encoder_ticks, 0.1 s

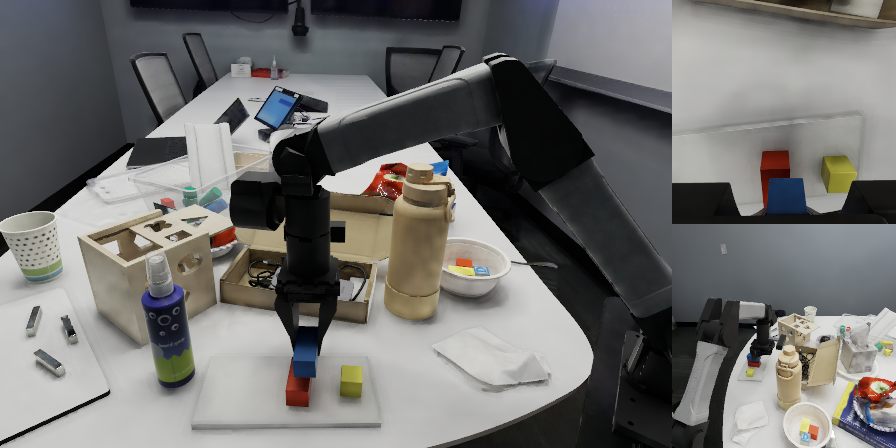R joints 23 134 112 -70 -5 81, 377 226 76, -8 6 -100, -85 -53 3, 25. Camera 111 554 458, 51 -74 -44, -82 -58 3
2313,3577,3322,1250,1990,2970,25

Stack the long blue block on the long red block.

2312,3578,3319,1257,1976,2976,19
